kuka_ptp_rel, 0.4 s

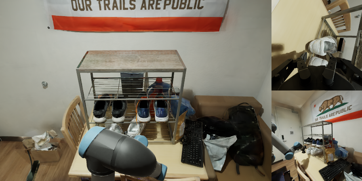R joints -205 -79 137 -180 -54 -133, 549 51 143, 64 35 -69, 61 32 73, 60. Camera -298 -15 1090, 84 -1 -54, -1 -100 0

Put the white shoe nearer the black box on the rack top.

PTP_REL {A1 2.65, A2 5.17, A3 -2.96, A4 -3.72, A5 -1.55, A6 2.61}
GRIP(55.8)
